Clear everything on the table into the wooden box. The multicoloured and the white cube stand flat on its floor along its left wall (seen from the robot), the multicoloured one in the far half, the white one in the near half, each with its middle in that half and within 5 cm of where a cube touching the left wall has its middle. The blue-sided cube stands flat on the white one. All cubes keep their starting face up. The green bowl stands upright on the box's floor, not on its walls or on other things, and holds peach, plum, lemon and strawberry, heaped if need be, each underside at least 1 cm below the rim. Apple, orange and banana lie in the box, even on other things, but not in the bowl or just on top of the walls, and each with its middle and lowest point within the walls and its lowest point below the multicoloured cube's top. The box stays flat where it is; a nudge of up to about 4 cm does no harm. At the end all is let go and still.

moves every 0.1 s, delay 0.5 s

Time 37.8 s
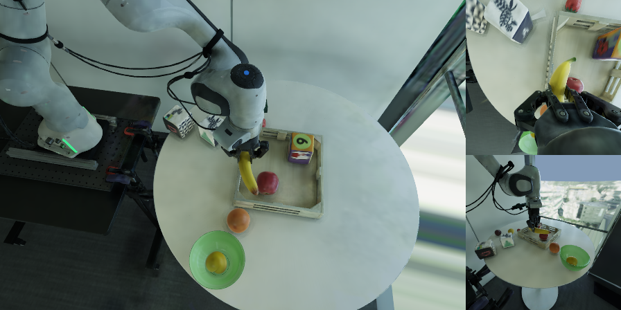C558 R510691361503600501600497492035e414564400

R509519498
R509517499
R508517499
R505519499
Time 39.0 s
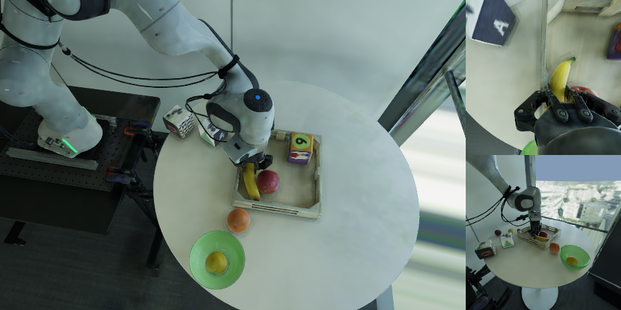C558 R513712363500600500599500486035e426576402

R503500500
R503500500
R503500500
R503500500
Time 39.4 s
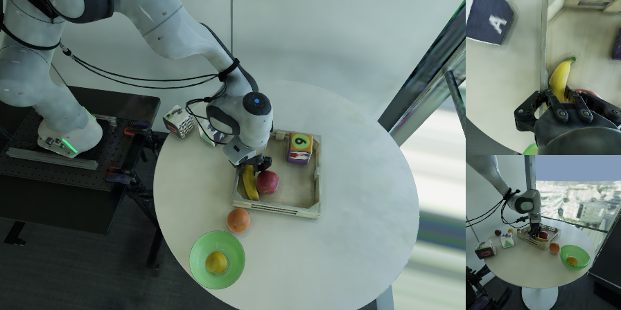C558 R513715363500600500599500486035e427578402

R503500500
R502500500
hold
hold
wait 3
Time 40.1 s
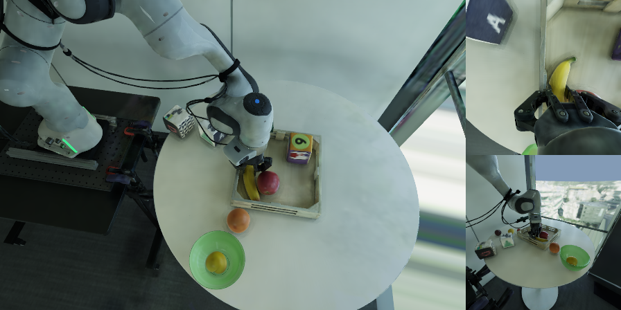C558 R514715363500600500599500486035e427578401

hold
hold
R499499501500500500517
R499499501500500500517
R499499501500500500517
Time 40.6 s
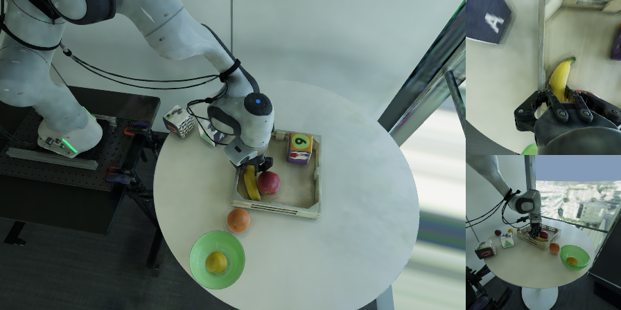C558 R514715363500600500599500486035e427579401

R499499500500500500510
R499485500
R499471499
R497457489
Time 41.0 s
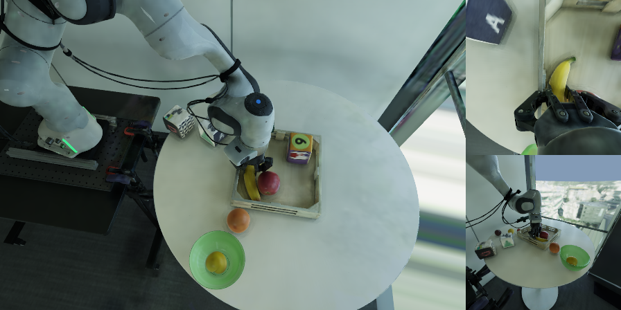C558 R514715363500600500599500486038e427579401

R494447479
R489452468499500500536
R486461462499500500536
R484472459499500501533
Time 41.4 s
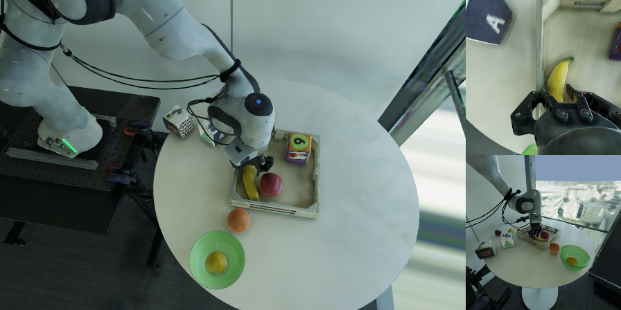C558 R514714363500600501599500486052e427578401

R483479457499500501523
R484482457498500501514
R486481457
R487480457
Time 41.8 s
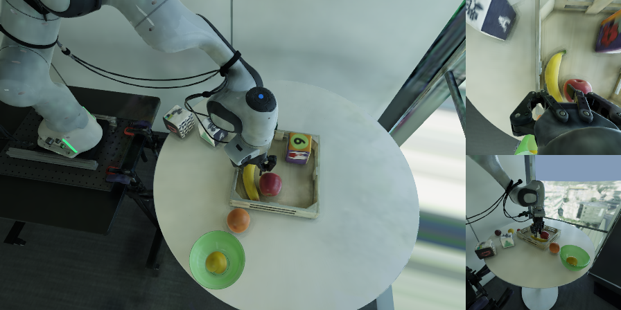C558 R514703356501600501599500486060e424574399

R488479459
R491483470
R492484474
R493485478
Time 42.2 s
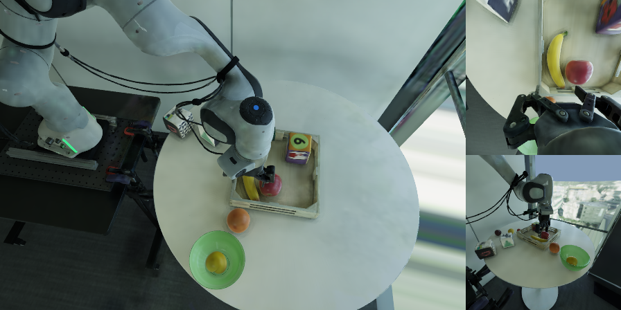C558 R510698343500600501599500484088e422572395

R493486479
R493486480
R493487482
R494488484499500501500
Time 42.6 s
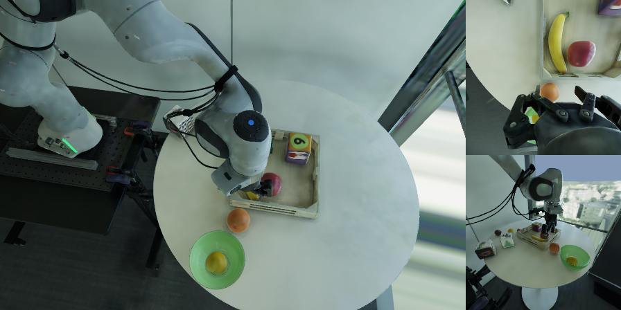C558 R508695331501600501599500484088e421571391

R495489487
R495490488
R495491488
R495491488
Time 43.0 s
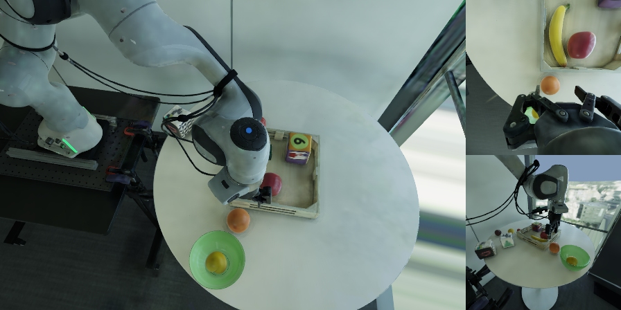C558 R506693326501600501599499484088e421571388

R496492490
R496493492
R497494495
R497494496
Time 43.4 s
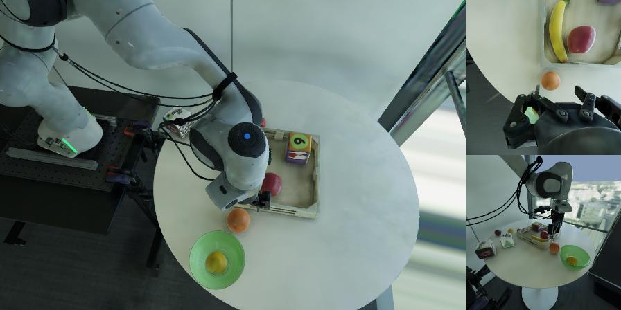C558 R505691322501600502599500484088e420571387

R497494497
R497495497
R497495497
R498496498
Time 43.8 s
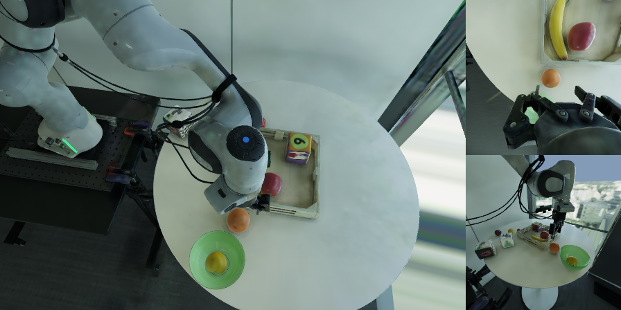C558 R505690320501600502599499484088e420571386

R498496500
R499497501
R499498501
hold
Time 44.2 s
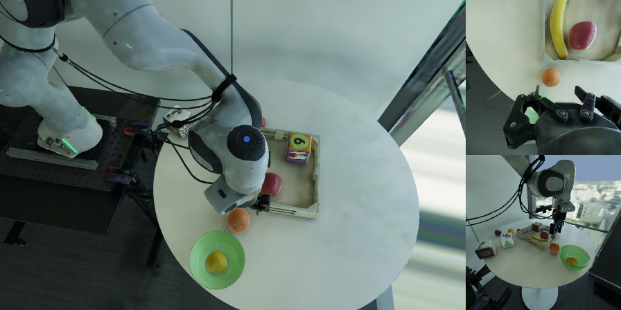C558 R505690319500600501599500485088e420571386

hold
R499501501
R499501501
R499501501
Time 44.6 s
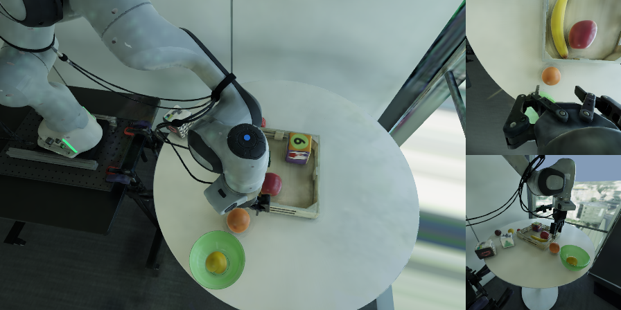C558 R504689319500600500599500485088e420571386

R499501501
R499501501
hold
hold
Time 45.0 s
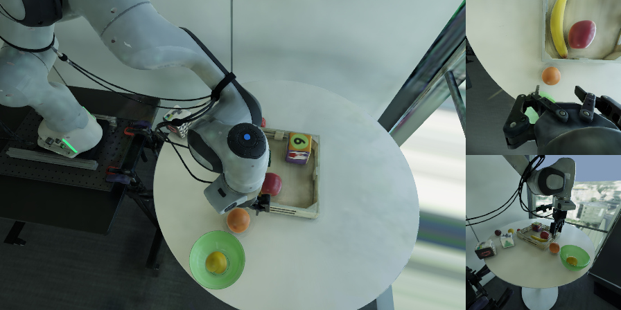C558 R504689319500600500599500484088e420571386

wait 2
R501510501
R501520501
R502531500
R504539497
R506545494
R508546493
R509537493
R509533493
R510528493499500497500
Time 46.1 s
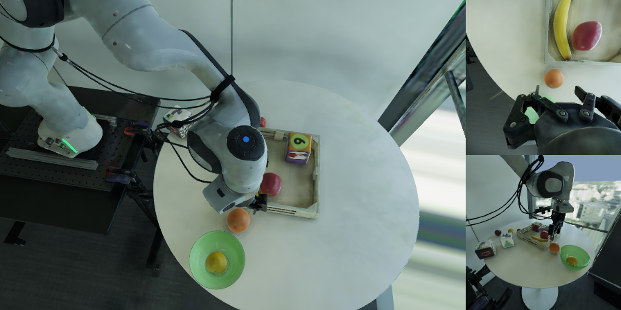C558 R503693321498600502599502484088e420571386

R511526493499499497500
R511524492499499497500
R511521492499499497500
R511519492499499497500
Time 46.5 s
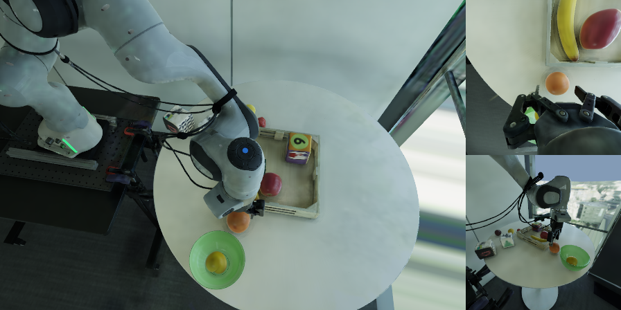C558 R502703321497600501599503484088e424575385

R510517492500499496500
R510517493500499496500
R509518493500499497500
R508517493499499497500
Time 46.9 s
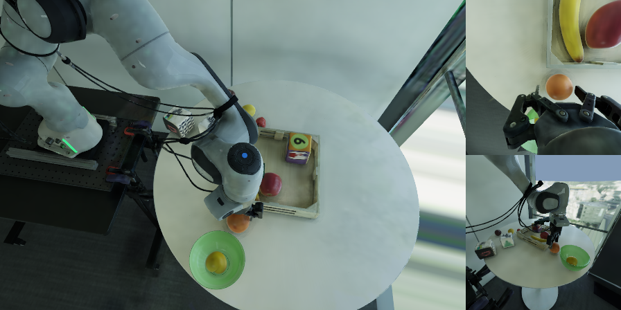C558 R501708321497600501599503483088e425578384

R509515493499499497500
R509513493499499497500
R509511493499499497500
R510510493499499497500
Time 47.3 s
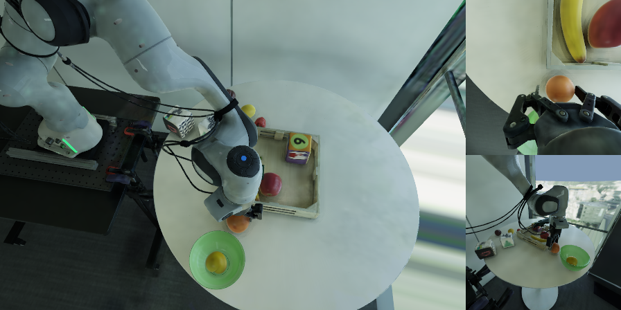C558 R501711321497600501599503483088e426579384

R510509493500499497460
R508509494500499497460
R506506494500499498460
R504504496500500499460
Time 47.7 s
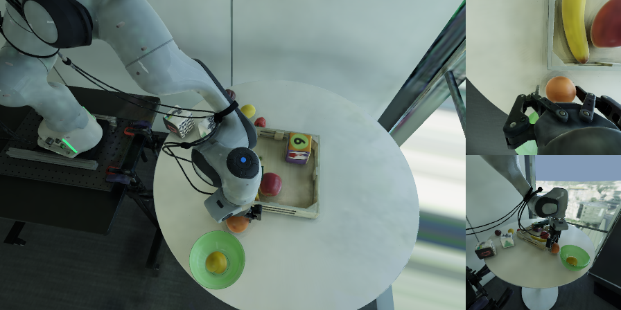C558 R501713322497600501599503483088e427580384

R502503498500500500460
R501504500500500500460
R499504501500500501460
R499504501
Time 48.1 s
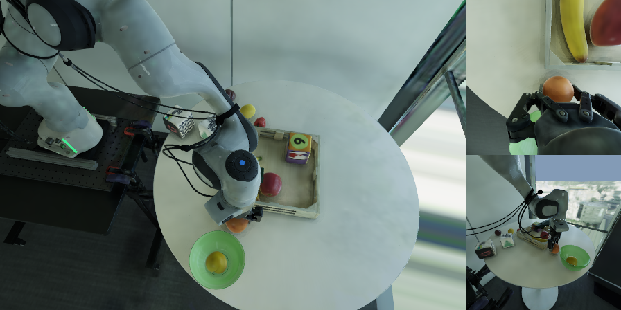C558 R503714320499600501599501484072e428581383

R498503501
R498503501
R498504502
R498503502
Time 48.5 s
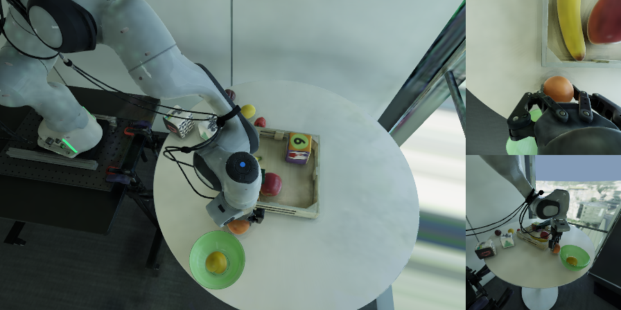C558 R504714319500600500599500484068e428582383

R498503502
R498503502
R498503502
R498503502
R498503502
R498503502
R498503502
R498490502
R498476502
R500455503
R501434505
R505426514500506502490
R510427523501512502490
R515442531501516503490
R517459534501517504490
R519473533500517504490
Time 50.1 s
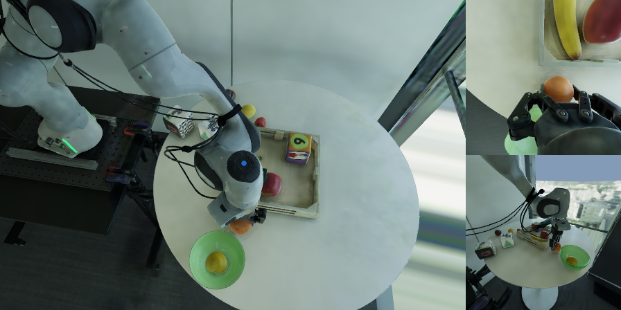C558 R506711319501600500599499485068e427581383

R521482530499517505490
R523486527499516505490
R526488525498516505490
R528489525498516505490
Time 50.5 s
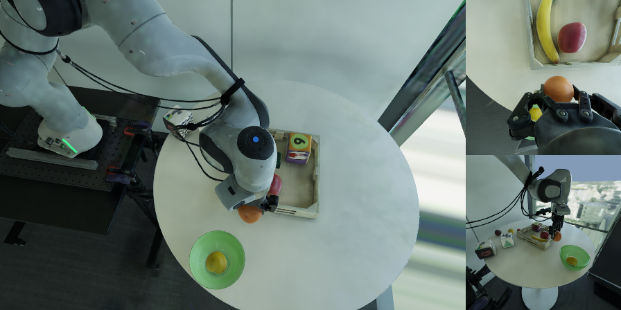C558 R513694324503600501597497475068e424576387

R529489525498516504490
R530488526499516504490
R531487526499516504490
R532487527499516504490
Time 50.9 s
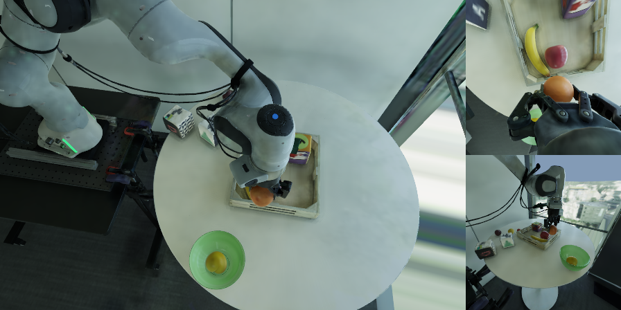C558 R522690334503600502592498461068e426577390

R533487528499517503490
R534490528499517503490
R534494529499518503490
R530503526499516503490
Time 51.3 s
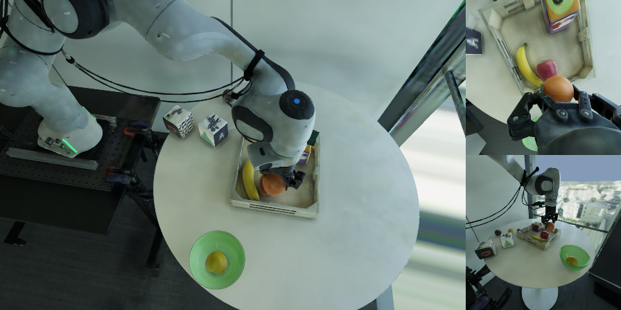C558 R532690342502600501586498449068e430583393

R527512523499514503490
R519521516499510502490
R512527510499506502490
R506530504500504502490
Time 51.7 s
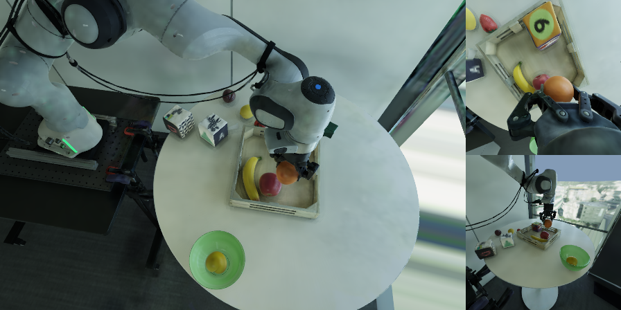C558 R543689350502600501578499437068e435591394

R504529501500504501490
R503527499499504500490
R503526499499503500490
R497517499
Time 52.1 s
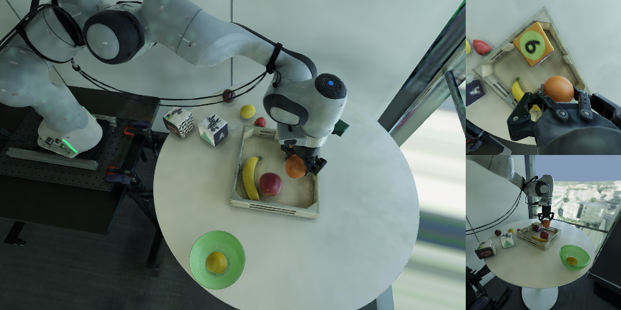C558 R550695357501600500570500429068e439601394

R493509498
R488498497
R481496496
R473496499
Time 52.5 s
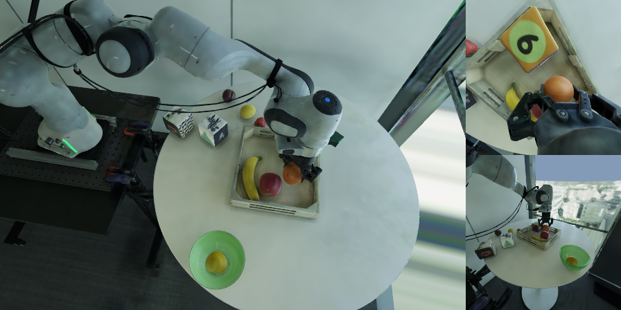C558 R550708357499600501570501428068e441609393

R466496503
R462496512
R460496519
R500500500500500500490
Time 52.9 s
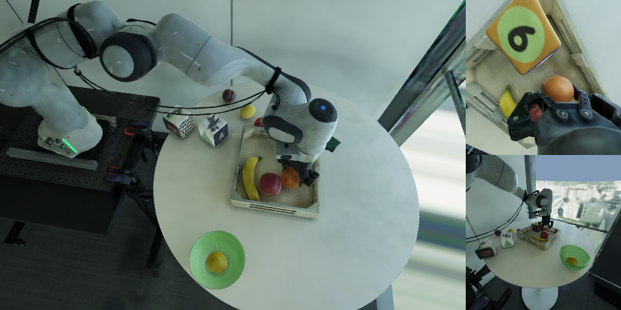C558 R550713356500600501569500428068e441611393

hold
hold
hold
hold
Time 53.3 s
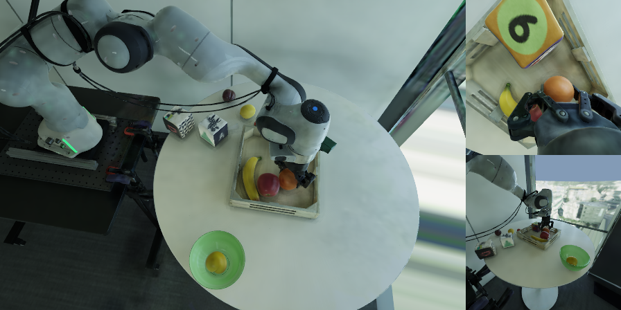C558 R548713355502600500569498427068e440606395

hold
hold
R498496501500500502490
R497492500500501503490
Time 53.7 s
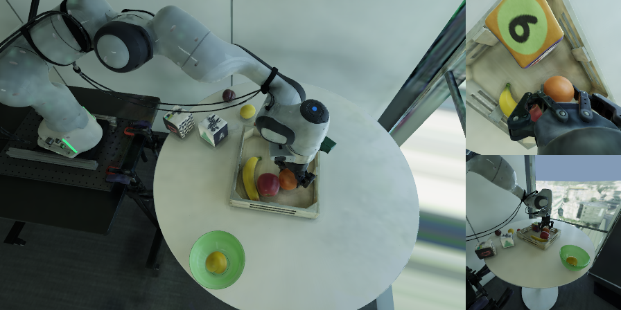C558 R548713355503600500569498427068e440606395

R493490499500501504490
R490489498500501504490
R486489498500501504490
R483489498500501504490
R479489500500501504490
R476489501500501504490
R473489504500501504490
R473489508500500503490
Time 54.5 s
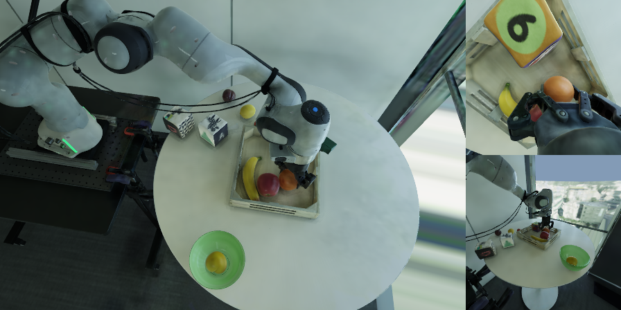C558 R548713355502600500569498427068e440606394

R474489512
R475489515
R475489516
R475488516
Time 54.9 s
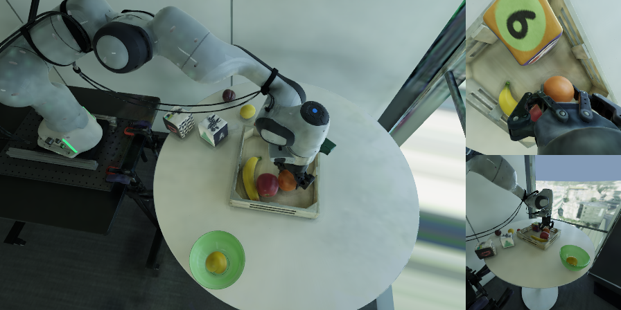C558 R546713354502600500568499427068e440605394

R475488516
R475488516
R475488516
R476488515
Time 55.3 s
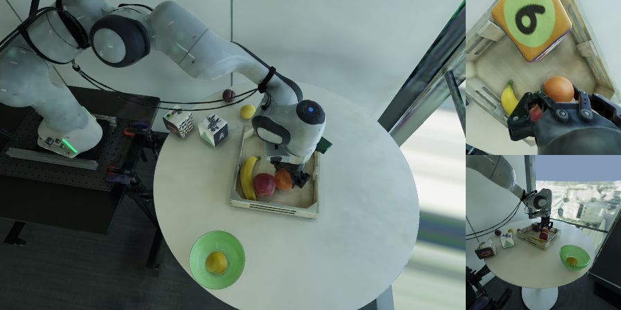C558 R544713356501600500568500427068e439602396

R476488515
R476488515
R475488515
R475488515
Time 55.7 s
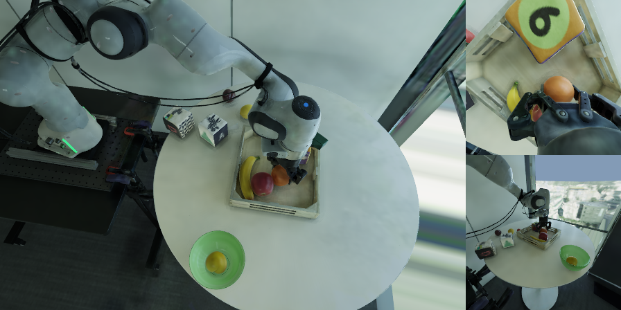C558 R541713359501600500569500427068e438599399

R475488515
R475488515
R478488512
R479490511
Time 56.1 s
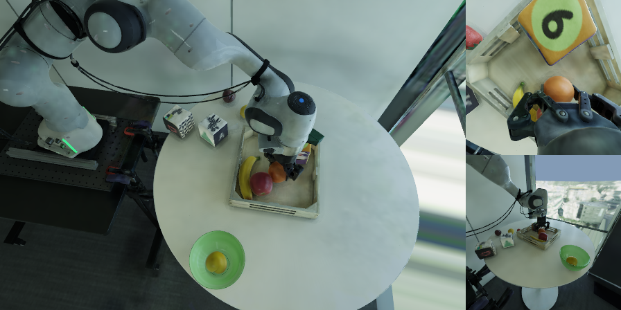C558 R539713362501600500569500428068e437596401

R480491511
R480492510
R481495510
R481498510
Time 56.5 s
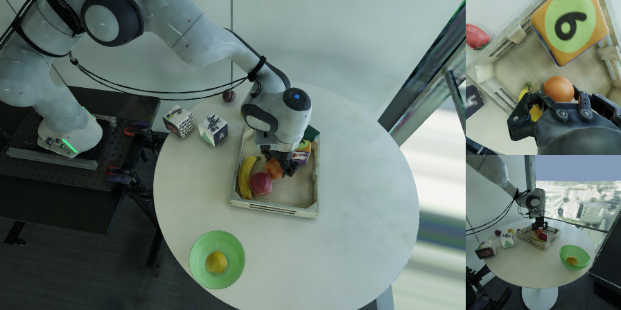C558 R536713365500600500569500428068e436594403

R481499510500502502490
R481499509500502502490
R482499509500502502490
R482499509500502502490
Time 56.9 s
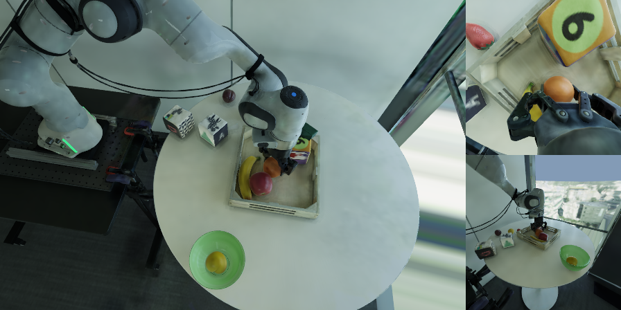C558 R535713367501600500570500428068e435592404

R482499509501502503490
R482499509501502503490
R482499509501502503490
R482499509501502503490
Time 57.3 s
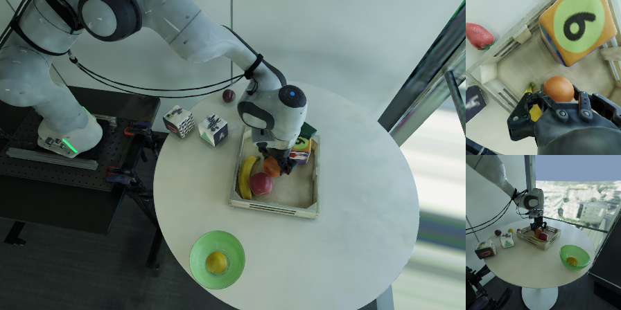C558 R535713367501600500570499428068e435592404

R482499509501502503490
R485498507501502503515
R489498506501502503515
R488485506501502503515
R488471506501502502509
R481454511
R473440517
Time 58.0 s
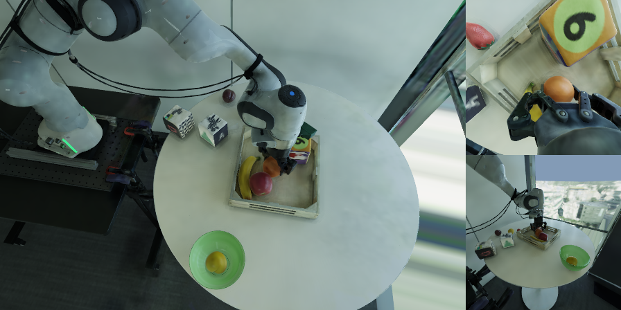C558 R535713367502600500570499428068e435592404

R460441524500501503505
R450448528500500504505
R442461530500500504500
R439472530500501504500
